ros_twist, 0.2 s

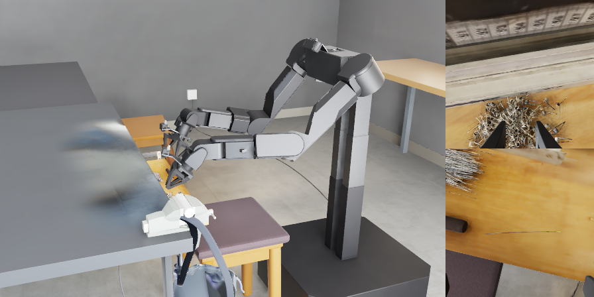R 606 -225 54, 50 9 -86, 21 -98 2, 99. L 701 95 58, 66 -13 -74, -18 -98 1, 22. Camera 1087 1681 787, -33 -88 -34, -94 35 0

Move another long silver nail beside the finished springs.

right_twist: {linear: {x: 0.055, y: 0.000, z: -0.014}, angular: {x: -0.04, y: 0.31, z: 0.06}}
right_gripper: {position: 0.099}
left_twist: {linear: {x: -0.016, y: -0.006, z: -0.006}, angular: {x: 0.00, y: 0.00, z: 0.00}}
left_gripper: {position: 0.023}
